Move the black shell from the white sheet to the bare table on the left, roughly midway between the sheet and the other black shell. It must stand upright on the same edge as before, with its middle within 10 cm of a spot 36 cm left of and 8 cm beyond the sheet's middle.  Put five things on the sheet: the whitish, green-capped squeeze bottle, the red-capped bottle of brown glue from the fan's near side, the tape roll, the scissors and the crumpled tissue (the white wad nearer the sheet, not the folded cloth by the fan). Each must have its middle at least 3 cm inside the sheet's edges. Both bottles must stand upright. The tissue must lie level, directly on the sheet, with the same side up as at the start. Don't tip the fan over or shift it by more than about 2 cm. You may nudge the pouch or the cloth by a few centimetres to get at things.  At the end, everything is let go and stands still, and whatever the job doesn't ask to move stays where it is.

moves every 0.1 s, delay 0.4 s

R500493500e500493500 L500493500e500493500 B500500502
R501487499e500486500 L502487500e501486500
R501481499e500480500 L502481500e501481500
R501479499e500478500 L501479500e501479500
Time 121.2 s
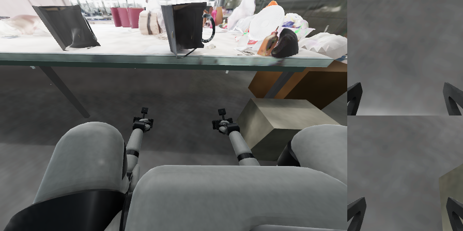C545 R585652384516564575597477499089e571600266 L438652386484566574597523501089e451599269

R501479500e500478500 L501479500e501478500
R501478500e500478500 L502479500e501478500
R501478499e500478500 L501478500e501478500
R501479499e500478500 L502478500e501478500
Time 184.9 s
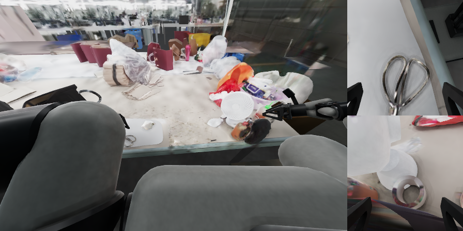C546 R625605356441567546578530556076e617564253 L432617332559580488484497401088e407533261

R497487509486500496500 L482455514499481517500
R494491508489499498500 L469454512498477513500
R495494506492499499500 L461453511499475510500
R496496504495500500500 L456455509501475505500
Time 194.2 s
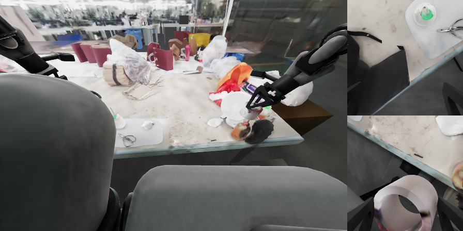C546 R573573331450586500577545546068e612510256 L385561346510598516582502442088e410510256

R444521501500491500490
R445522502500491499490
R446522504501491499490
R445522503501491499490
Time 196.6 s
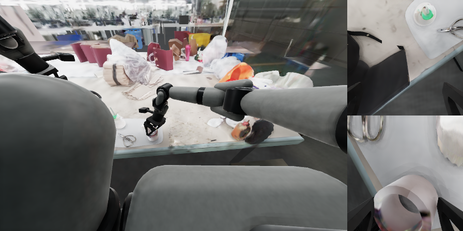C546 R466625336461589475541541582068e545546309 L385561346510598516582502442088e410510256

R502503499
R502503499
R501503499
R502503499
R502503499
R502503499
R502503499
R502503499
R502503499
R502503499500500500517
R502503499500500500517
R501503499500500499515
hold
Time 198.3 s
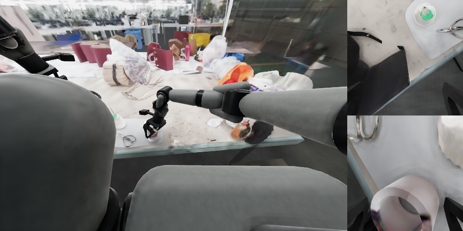C546 R466627336461589475541541581083e544547309 L385561346510598516582502442088e410510256

R510474506
R523466510501499499477
R534466512502498499477
R551471510502497498489
R563476508503496497500
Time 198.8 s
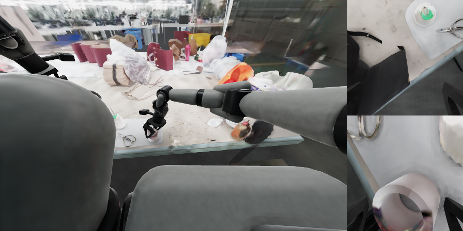C546 R466624336462589474540541582083e546546309 L385561346510598516582502442088e410510256

R570479509504496495500
R571481509504496495500
R567478509505496497500
R567477509505495497500e543469476
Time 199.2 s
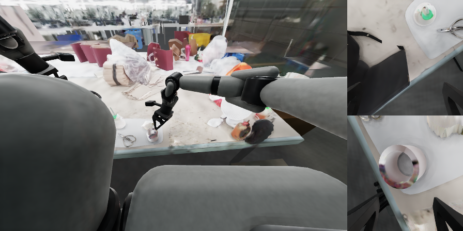C546 R483611339464590475536538586059e560535308 L385561346510598516582502442088e410510256

R568477508505496497500e541471472
R568478507505497498500
R568480505505497498500
R568479505505498499500
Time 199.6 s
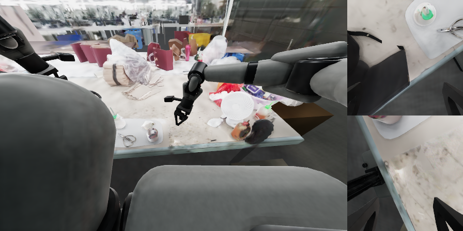C546 R511604341472593478531530590059e578522300 L385561346510598516582502442088e410510256

R567480502506499500500
R569482501506501501500
R569486497507504504500e532492453
R569488496508506505500e531496451
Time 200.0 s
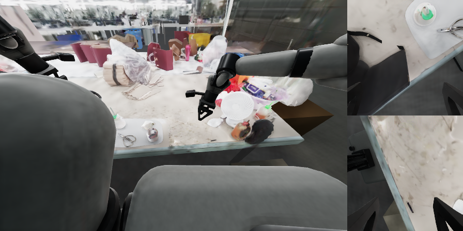C546 R537596343475595483526523594059e592512286 L385561346510598516582502442088e410510256

R569495489508509509500
R568499486510512512500
R564503484512516513500
R559506482512517513500
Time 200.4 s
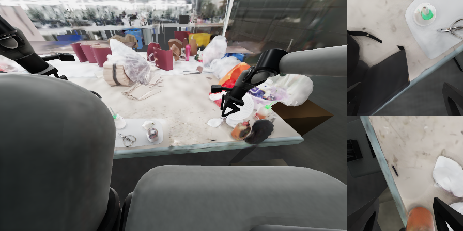C546 R561591343472596493527515595059e602508271 L385561346510598516582502442088e410510256

R548507484510514511500
R540505488508511508500
R524502493505507506500
R515502495503505504500
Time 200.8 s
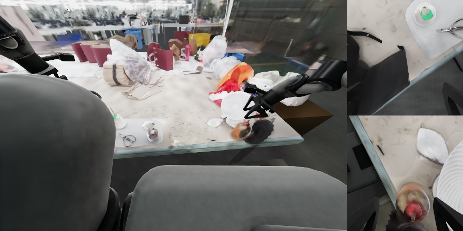C546 R588591338455587518542504591059e610507250 L385561346510598516582502442088e410510256

R507500499502503502500
R503499500
R502499500
R502499500
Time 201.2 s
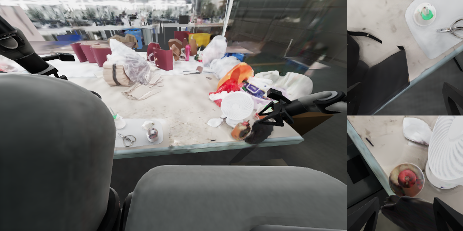C546 R599592334450581530551500586059e611507242 L385561346510598516582502442088e410510256

R502499500
R502499500
hold
hold
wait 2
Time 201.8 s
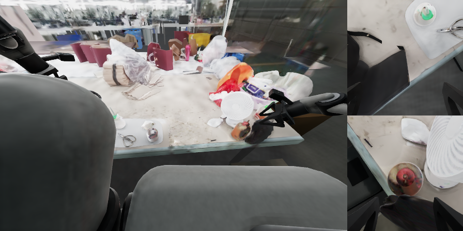C546 R599592334450581531552500585059e611507243 L385561346510598516582502442088e410510256

hold
R493511504
R486523508
R479530508
R477529509
R483522508
R487517507
R492508504500499500460
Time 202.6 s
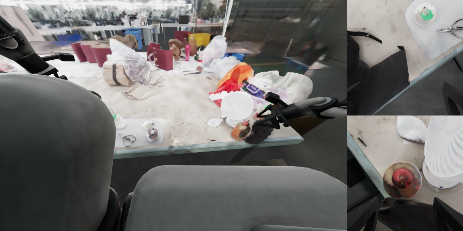C546 R598598336451581532554499584059e611509245 L385561346510598516582502442088e410510256

R495501502500499500460
R497498501500499500460
R497498501500499500472
R497498501500499500473
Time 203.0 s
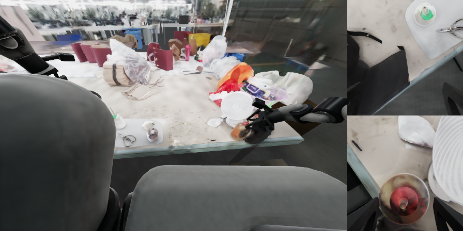C546 R592607339450581531553500585045e612513252 L385561346510598516582502442088e410510256

R497498501500499500473
R488490502
R480481503
R475476506
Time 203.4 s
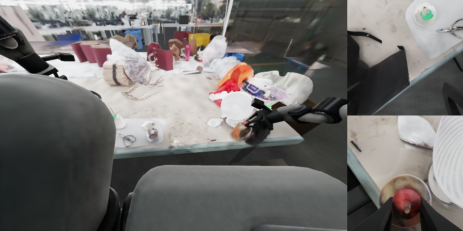C546 R592607339450581532554500584028e612513252 L385561346510598516582502442088e410510256

R481475510
R491483509
R496490506
R499494504
R499494504
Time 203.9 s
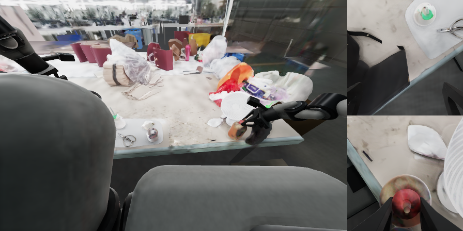C546 R585603339450581529553502585028e612511251 L385561346510598516582502442088e410510256

R499494503
R499494504
R499495503
R500496502
R500497501
R500498501
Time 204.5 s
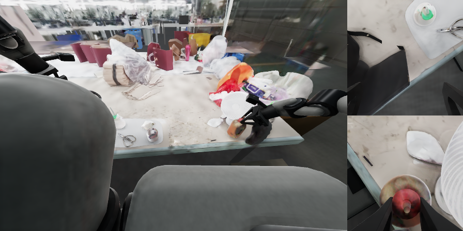C546 R584601339450581530553501585028e611511251 L385561346510598516582502442088e410510256

R500498501
hold
hold
R491497502
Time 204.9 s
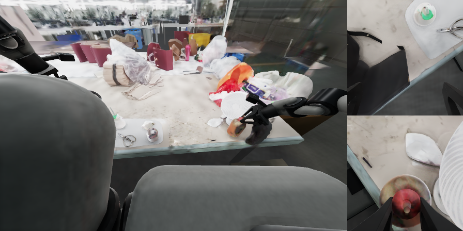C546 R584601340450581531553501585028e611511251 L385561346510598516582502442088e410510256

R483495503500499500490
R465490506
R453488509500497500490
R444485511501495500490
R443484511501496500490
R444485510500496500490
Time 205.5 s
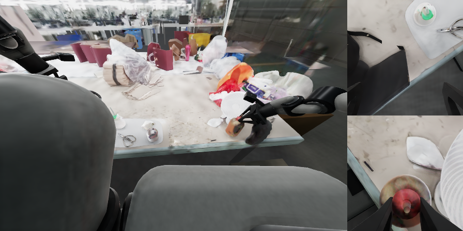C546 R578599341451581530553501585028e611510253 L385561346510598516582502442088e410510256

R444486510500496501490
R443486510500496501490
R442487509500496500490
R441489508500496500490e488513536
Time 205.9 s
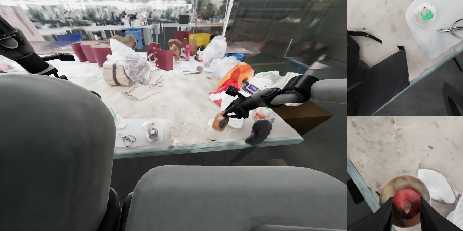C546 R556594346449581528549501587028e609511261 L385561346510598516582502442088e410510256

R441491508500496500490e485516537
R441497505499497501490
R442501503498497500490
R442498507
